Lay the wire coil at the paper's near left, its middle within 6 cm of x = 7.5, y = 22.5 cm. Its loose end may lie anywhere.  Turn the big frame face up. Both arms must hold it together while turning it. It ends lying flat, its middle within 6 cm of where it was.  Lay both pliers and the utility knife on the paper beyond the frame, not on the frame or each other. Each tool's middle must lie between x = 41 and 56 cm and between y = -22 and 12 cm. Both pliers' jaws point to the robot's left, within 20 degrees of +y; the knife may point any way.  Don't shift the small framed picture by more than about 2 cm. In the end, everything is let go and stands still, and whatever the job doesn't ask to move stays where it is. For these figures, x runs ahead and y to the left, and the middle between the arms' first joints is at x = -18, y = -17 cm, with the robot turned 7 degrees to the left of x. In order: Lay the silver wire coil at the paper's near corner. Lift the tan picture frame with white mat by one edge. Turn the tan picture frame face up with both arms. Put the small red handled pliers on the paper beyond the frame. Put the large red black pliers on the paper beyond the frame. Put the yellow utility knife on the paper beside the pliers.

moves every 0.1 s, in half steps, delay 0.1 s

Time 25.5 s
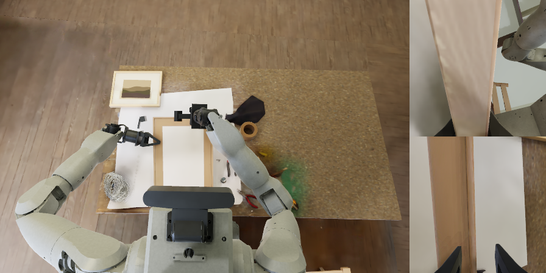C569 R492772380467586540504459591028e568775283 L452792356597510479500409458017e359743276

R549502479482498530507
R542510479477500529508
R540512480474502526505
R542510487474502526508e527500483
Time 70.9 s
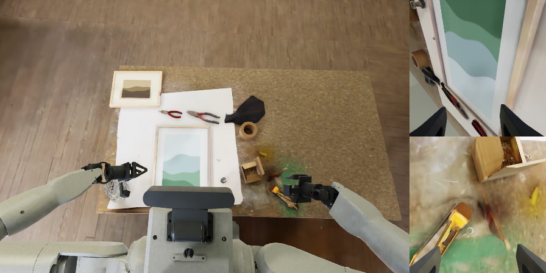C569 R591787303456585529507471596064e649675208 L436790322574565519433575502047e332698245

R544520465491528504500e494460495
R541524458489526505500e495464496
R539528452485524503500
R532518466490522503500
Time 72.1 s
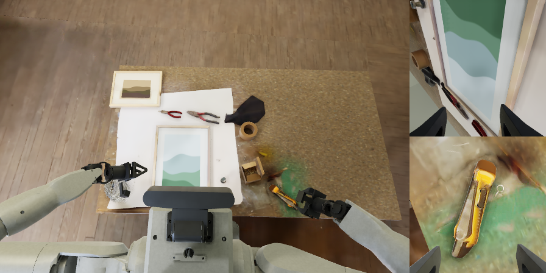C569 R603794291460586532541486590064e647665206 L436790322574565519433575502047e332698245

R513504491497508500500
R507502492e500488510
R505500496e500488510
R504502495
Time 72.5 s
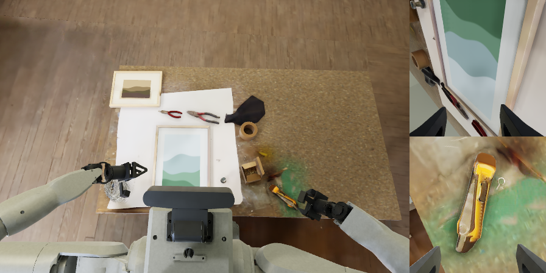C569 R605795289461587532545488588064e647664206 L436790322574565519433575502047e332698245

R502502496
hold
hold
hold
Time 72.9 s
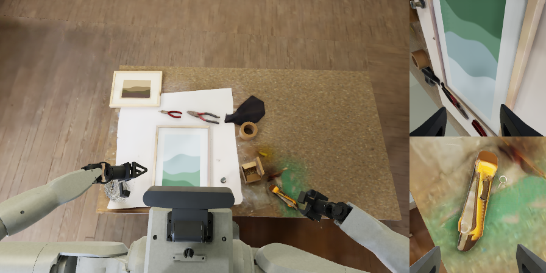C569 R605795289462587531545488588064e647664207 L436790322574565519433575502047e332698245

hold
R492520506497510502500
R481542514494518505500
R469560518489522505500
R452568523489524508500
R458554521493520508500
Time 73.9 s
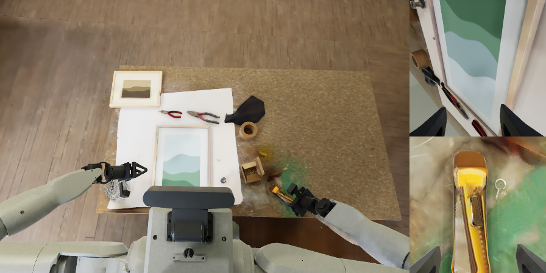C569 R599812296466588535567497574064e651680218 L436790322574565519433575502047e332698245

R481540491495500504460
R487514492497500502460
R494500499500500500460
R498500501500498500462
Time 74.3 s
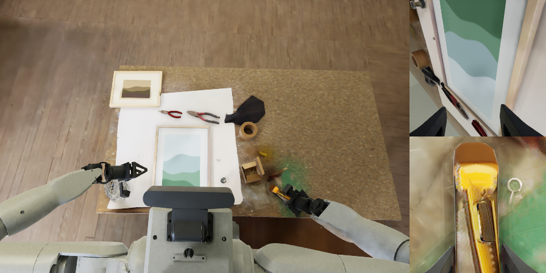C569 R596819295466588533568499573039e652685222 L436790322574565519433575502047e332698245

R497500500500498500462
R497500500500500500462
R498472501
R498444501
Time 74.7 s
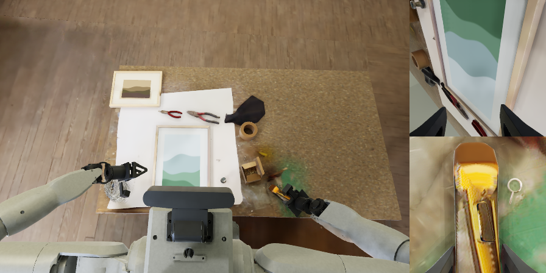C569 R596819295466588533568499573039e652684222 L436790322574565519433575502047e332698245

R501432502
R508436504
R506464501
R501486502
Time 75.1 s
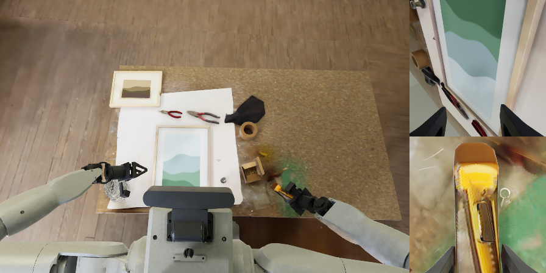C569 R596808295466588533568499574039e651677218 L436790322574565519433575502047e332698245

hold
hold
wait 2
R494472505501498502490
R490444507501496502490
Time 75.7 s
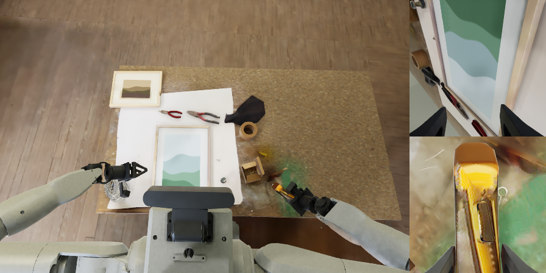C569 R596806295466588532568499574039e651674216 L436790322574565519433575502047e332698245

R487410517500494500490
R493392520500496497490
R476398538503494498490
R458410548502492499490
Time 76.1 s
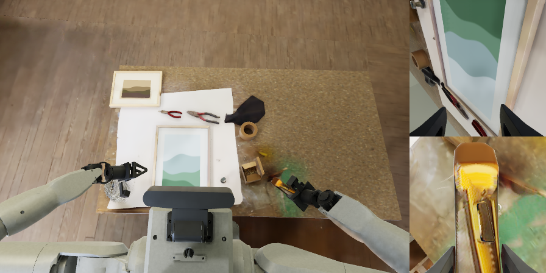C569 R593789299464588531565500576039e649668213 L436790322574565519433575502047e332698245

R449446555500492500490
R441472555501494502490
R439490552501494502490
R461496531
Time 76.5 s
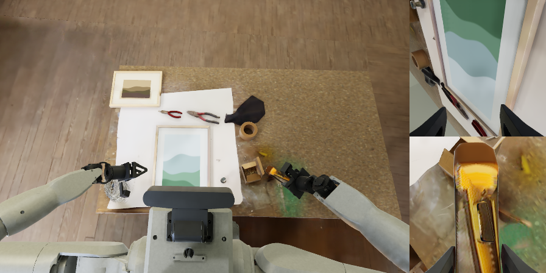C569 R584779309464588529562499579039e650671215 L436790322574565519433575502047e332698245

R462496540501496502490
R459500545500496500490
R448498558501494502490
R455500540502494503490
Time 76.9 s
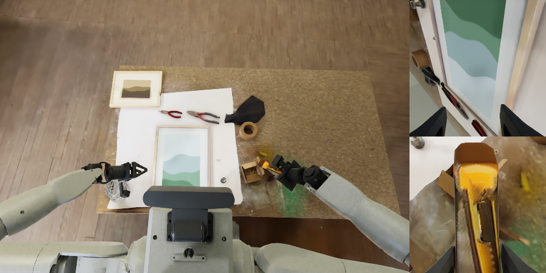C569 R577778317464589528560499580039e652680223 L436790322574565519433575502047e332698245

R457502536501494502490
R457502543
R451498558501494502490
R456498542502494503490
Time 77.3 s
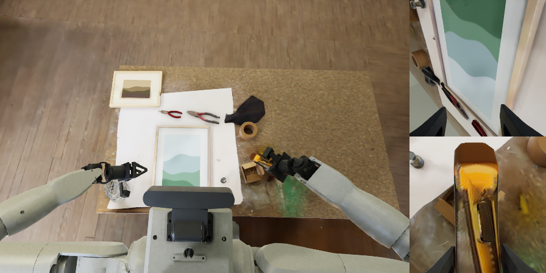C569 R569779325462589527557500582039e652690232 L436790322574565519433575502047e332698245

R458500538
R457500543500496500490
R449496559503494500490
R455496543504494502490
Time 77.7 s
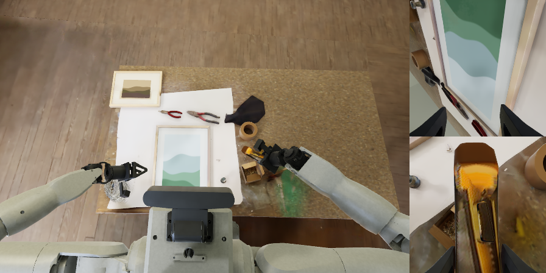C569 R561779334461588526555500583039e650700241 L436790322574565519433575502047e332698245

R457498536501494502490
R456500542
R452498560502496499490
R455496543503494500490e478546548
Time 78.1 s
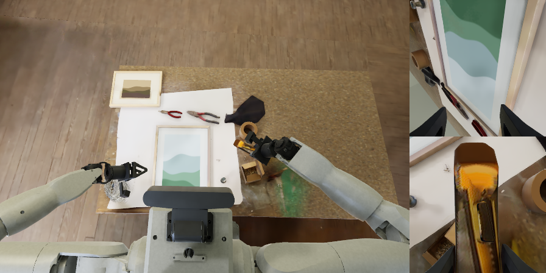C569 R553779342461589525553500585039e647709251 L436790322574565519433575502047e332698245

R454496539501494502490e477540547
R455500543500494500490
R452506553
R455496540
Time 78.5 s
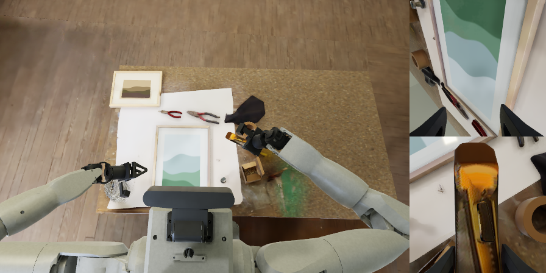C569 R546779351460589523550500587039e642717262 L436790322574565519433575502047e332698245

R454494539502494503490
R454498546501494502490e470510561
R453498561502496499490e464508573
R460492547
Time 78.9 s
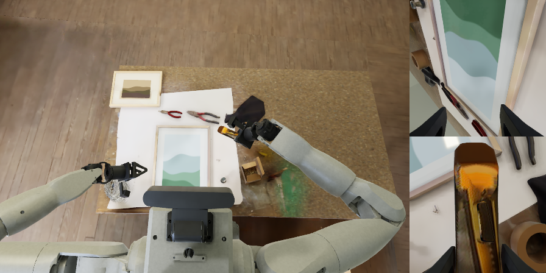C569 R537780359459589522548500588039e637722272 L436790322574565519433575502047e332698245

R453486544504494502490
R450494547501494502490
R452500560502496499490e459496570
R461498541e473484554
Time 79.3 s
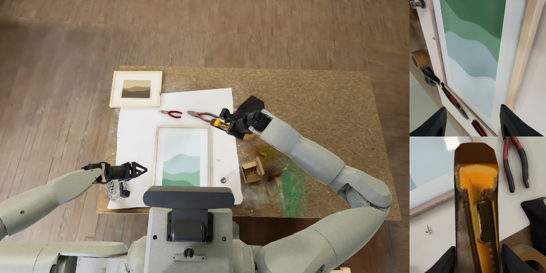C569 R529779368458588521545500589039e631724282 L436790322574565519433575502047e332698245

R455488540501494502490
R453486554504494502490
R451492568504496499490
R458498538
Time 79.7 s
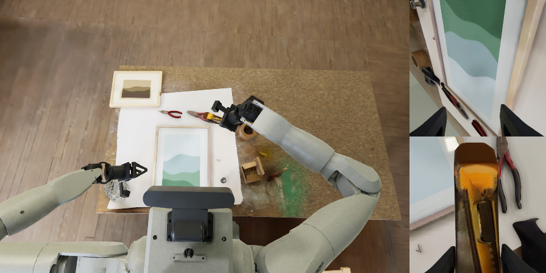C569 R522778377458588520543500590039e624722293 L436790322574565519433575502047e332698245

R455498530500494500490e468478548
R451500541500494500490e460472557
R452494567503494500490
R459480555506496501490
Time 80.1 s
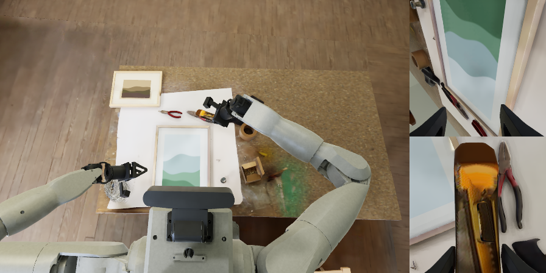C569 R514781384457589517540501592039e617720302 L436790322574565519433575502047e332698245

R452484540504494502490
R451498541e454478549
R451506558500496500490e443472557
R461492541
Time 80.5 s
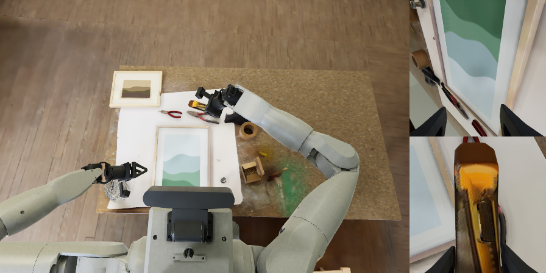C569 R506780393456588517537501593039e608718311 L436790322574565519433575502047e332698245

R456484545506494501490
R451502545503494500490
R454520559502496499490
R462514533
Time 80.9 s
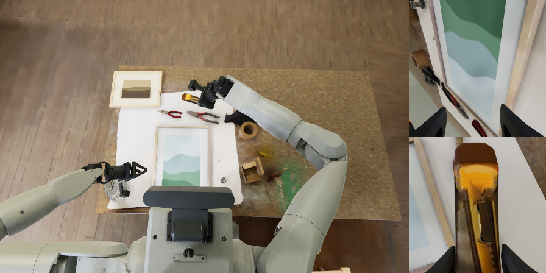C569 R498779403455588517535500594039e599715319 L436790322574565519433575502047e332698245

R460522527500494500490
R459536532500492500490
R466548552
R469532525500496500490
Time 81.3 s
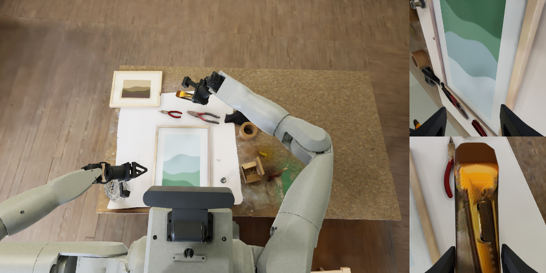C569 R491785410455588515531499595039e588717324 L436790322574565519433575502047e332698245

R469540512500494500490
R472556516500492500490
R478572528
R481552511e456544497
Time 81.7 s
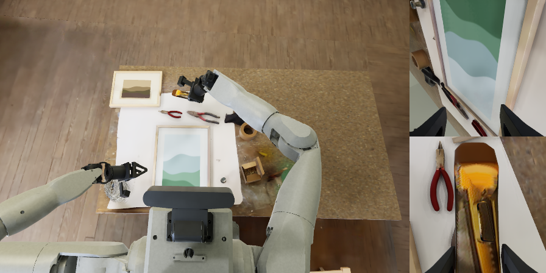C569 R486792416454588515528499596039e579719327 L436790322574565519433575502047e332698245

R478552507498494501490e454548494
R476562508498494501490
R483570515
R483544507
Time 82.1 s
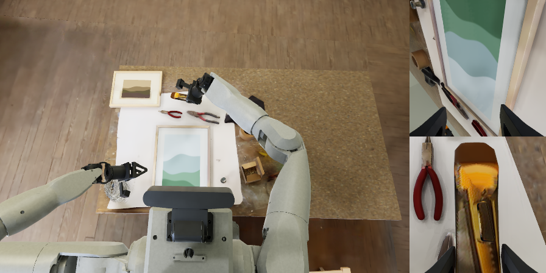C569 R483804419454588513525499597039e569727327 L436790322574565519433575502047e332698245

R486534501498496501490
R491532501e471528491
R496532505e473530490
R494534499
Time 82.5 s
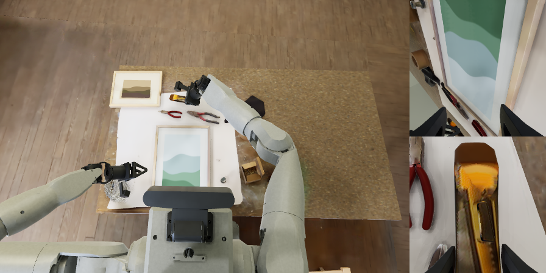C569 R481809420454588512524499597039e562730326 L436790322574565519433575502047e332698245

R496530491
R495520494
R499516498
R497516500
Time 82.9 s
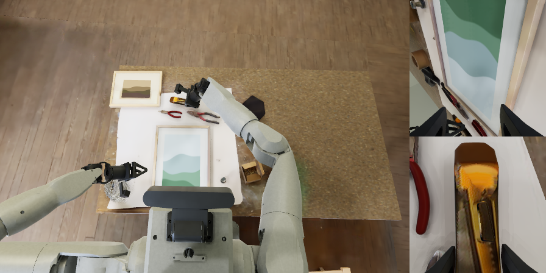C569 R480815419454588511524500597039e560733325 L436790322574565519433575502047e332698245

R499518498
R498520497
R498518497
R499512496500498500514
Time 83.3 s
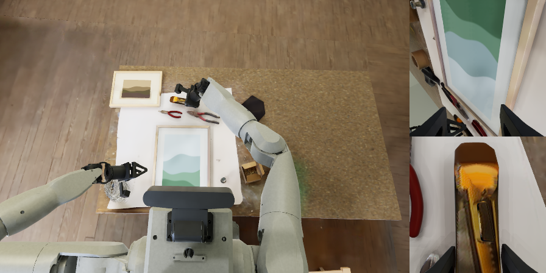C569 R480816420454588512524500597039e558734325 L436790322574565519433575502047e332698245

R498504497500498500513
R500504497500500500512
hold
R502504499
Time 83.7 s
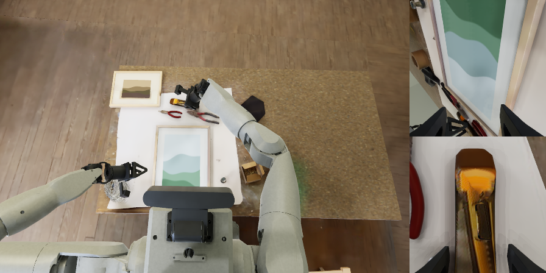C569 R480817420453588511524500597049e558734325 L436790322574565519433575502047e332698245

R502504499
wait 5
R504478499
R506456498
R510438497
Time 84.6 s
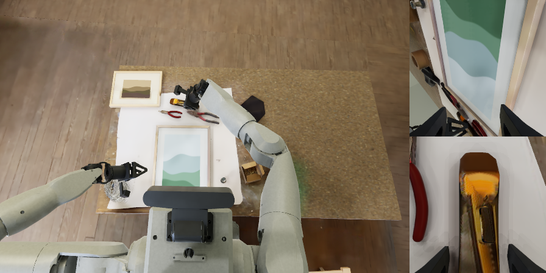C569 R478816418453588511523500597050e559734325 L436790322574565519433575502047e332698245

R523424508
R536410508502502499510
R541404502502500499510
R542402497500500500513e566470496
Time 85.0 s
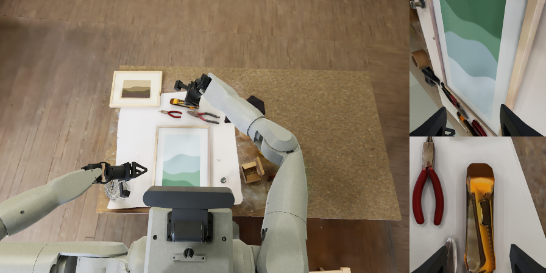C569 R482802418454588511522499597056e568728326 L436790322574565519433575502047e332698245

R540404498500502500508e560472494
R533430498500502500508
R528452494500500500505
R514472499
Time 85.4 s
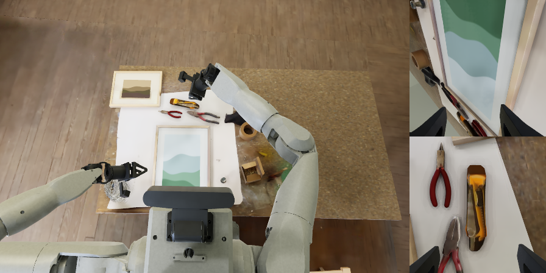C569 R488784418454588512523498597067e578722326 L436790322574565519433575502047e332698245

R506490498
hold
hold
hold
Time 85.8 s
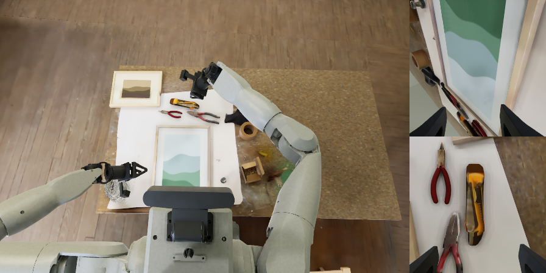C569 R489782418454588513522498597068e580721326 L436790322574565519433575502047e332698245

hold
hold
hold
hold
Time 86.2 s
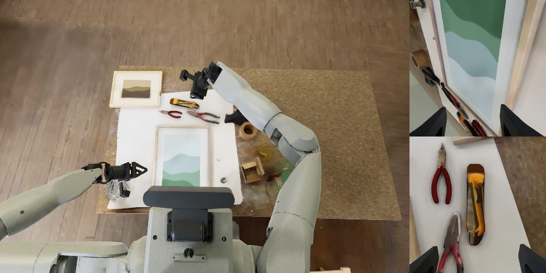C569 R489782417454588512522498597068e580721326 L436790322574565519433575502047e332698245

hold
hold
hold
hold
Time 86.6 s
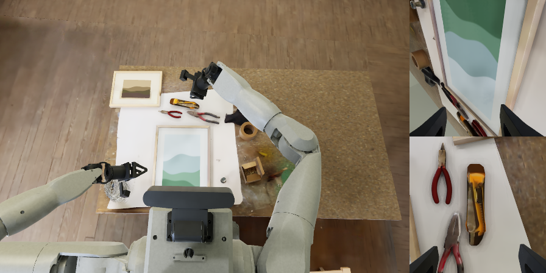C569 R489782417454588512522498597068e580721326 L436790322574565519433575502047e332698245

hold
hold
hold
hold
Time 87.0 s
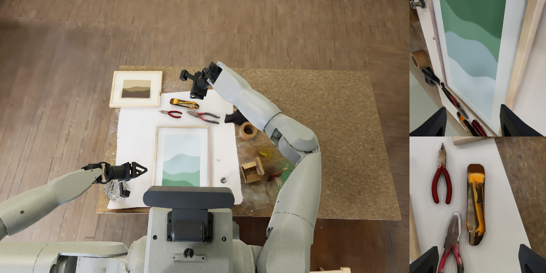C569 R489782417454588512522498597068e580721326 L436790322574565519433575502047e332698245

done
